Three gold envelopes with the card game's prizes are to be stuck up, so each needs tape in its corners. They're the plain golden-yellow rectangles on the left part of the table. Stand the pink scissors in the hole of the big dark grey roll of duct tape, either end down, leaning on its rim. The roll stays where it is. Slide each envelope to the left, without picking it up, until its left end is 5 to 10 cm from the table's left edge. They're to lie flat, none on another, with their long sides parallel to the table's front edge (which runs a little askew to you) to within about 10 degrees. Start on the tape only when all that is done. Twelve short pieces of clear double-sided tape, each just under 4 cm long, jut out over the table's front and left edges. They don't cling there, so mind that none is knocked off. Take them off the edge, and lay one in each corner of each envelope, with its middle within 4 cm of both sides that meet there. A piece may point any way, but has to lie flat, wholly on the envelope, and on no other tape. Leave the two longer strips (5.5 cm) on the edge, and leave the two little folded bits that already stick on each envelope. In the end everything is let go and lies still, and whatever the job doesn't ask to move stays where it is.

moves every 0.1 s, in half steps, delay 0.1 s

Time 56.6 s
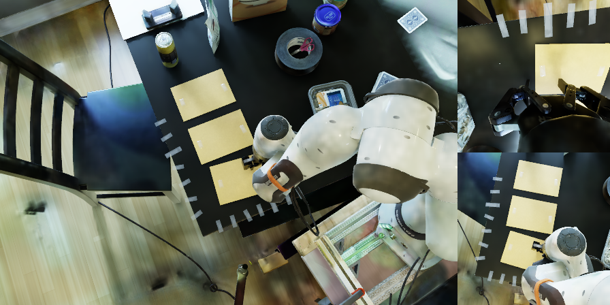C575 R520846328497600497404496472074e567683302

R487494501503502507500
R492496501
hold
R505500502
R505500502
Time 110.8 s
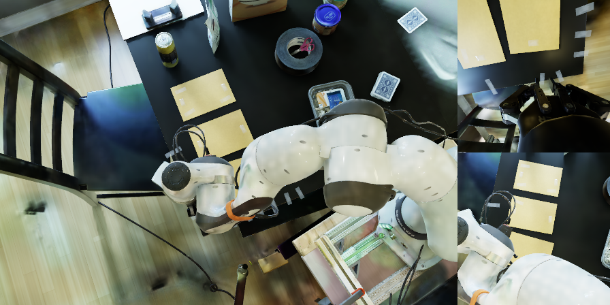C575 R464840301500600500522501402030e553698298

R485530501498506501500
R486520503
R487510501
R487506499
R489504498
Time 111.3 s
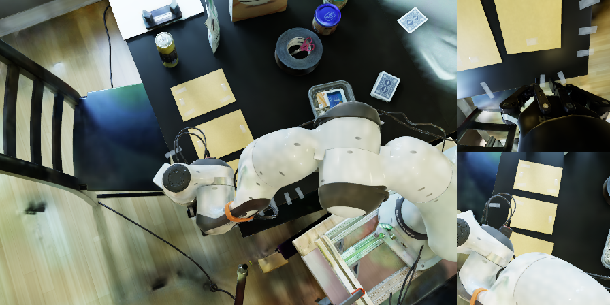C575 R464843301500600500520500402030e552701298

R489506498
R490506497
R495506498
R497504499
hold
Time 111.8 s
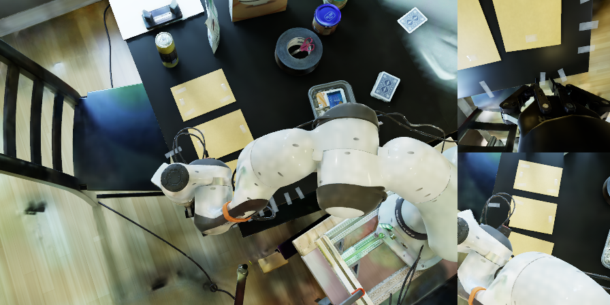C575 R462844301499600500519500402030e551702298

hold
R504498500
R504498500
R504498500
R504498500
R504498500
R504498500
hold
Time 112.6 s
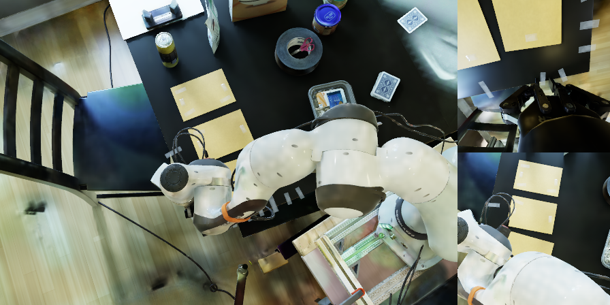C575 R462844301499600500519500402030e551702298

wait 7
R501500502500502500500
R499504503500506500500
R499506503
R501508502
R500510500
R499512498
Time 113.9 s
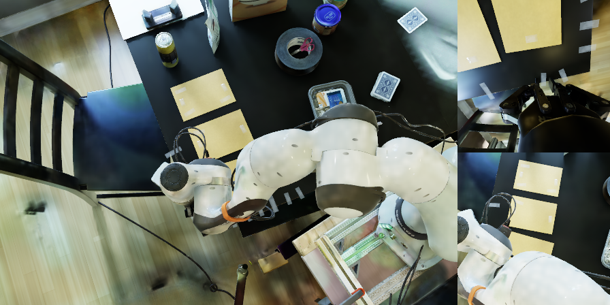C575 R462844301500600500517500401030e551702298

R499514498
R499516498
R499516498
R499516498
R499514496
R497514497
R497512497
R496508500
R494504500
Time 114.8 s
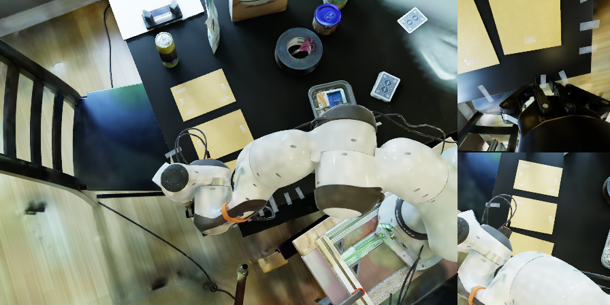C575 R463846301501600500516500401030e550703298

R494504500
R494504500
R496504500
R497504499
hold
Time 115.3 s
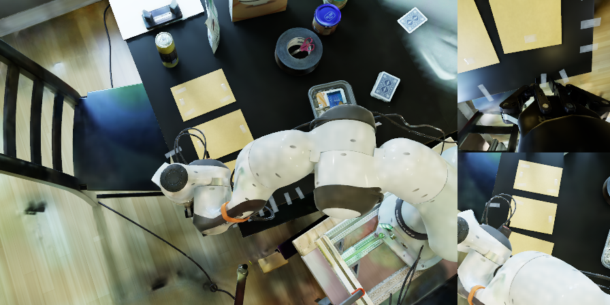C575 R462846301500600500516500401030e550703298

hold
R498500501
R500496500
R500496500
R500496500
R500496500500500500479
R500496500500500500479
R500496500500500500482
R503498501500500500492
hold
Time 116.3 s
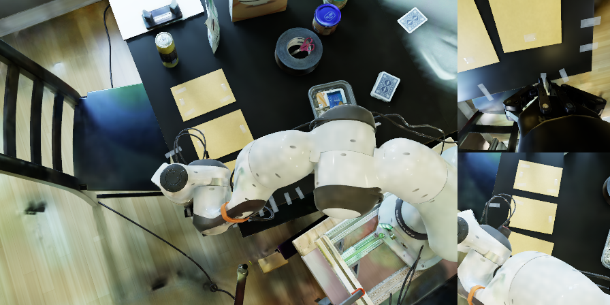C575 R462846301500600500516500401013e550703298

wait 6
R503484501
R503470501
R506456511
R510444520
R530446557
R550452592499496496490
R565464614498494494490
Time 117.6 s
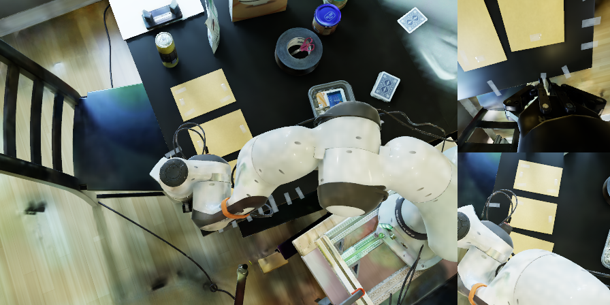C575 R461841304498600500515501401013e552701299

R571474625498494494490
R566482612499494496490
R558488596499494496490
R547496574497492499490
R538502560497492499490
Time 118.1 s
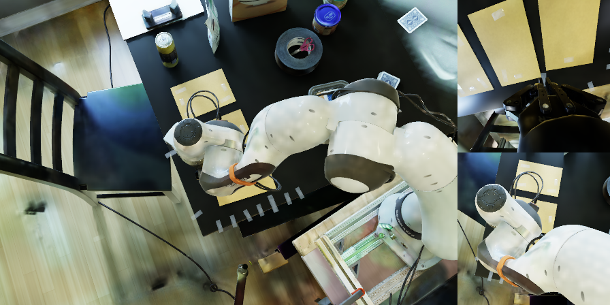C575 R472839330500600501514501401013e557697309

R526512539498492501490
R517522521498494501490
R507524506498494501490
R501526497498494501490
R496518495498494501490
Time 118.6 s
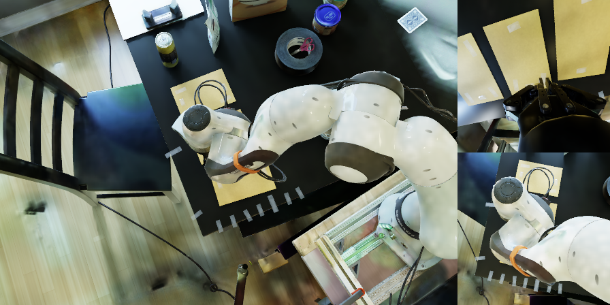C575 R476842337501600500515500401013e559698313

R495510498499494503490
R493504498501494502490
R492502501501494502490
R494502500500494500490
R494502500500494500490
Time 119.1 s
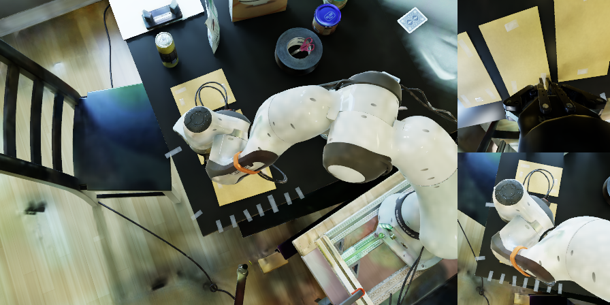C575 R477844337500600500515500401013e558699313

R494502500
R494502500
R494502500
R496502500
hold
